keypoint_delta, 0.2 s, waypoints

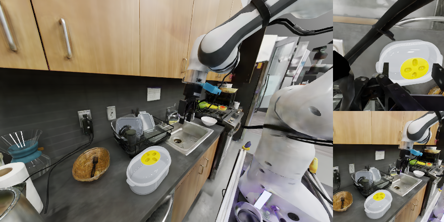R 99 190 444, -11 99 -10, -61 -15 -78, 67. Camera 640, 2 31 95, 100 -7 0

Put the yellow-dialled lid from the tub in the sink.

R372598480504494496529510524
